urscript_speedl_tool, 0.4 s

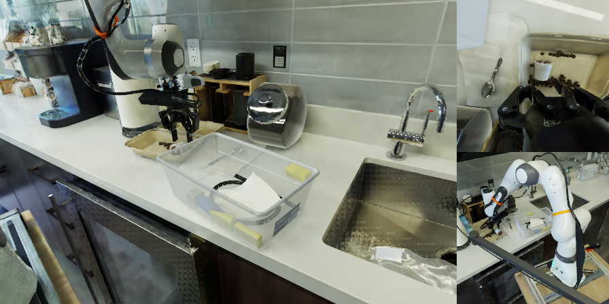R -172 372 841, 1 100 -1, -91 1 41, 55. Camera 419, -3 45 89, 100 6 0

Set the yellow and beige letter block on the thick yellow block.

speedl(in_tool([0.086, -0.109, -0.164, -0.04, 0.23, 0.16]), a=5)
rq_move(122)
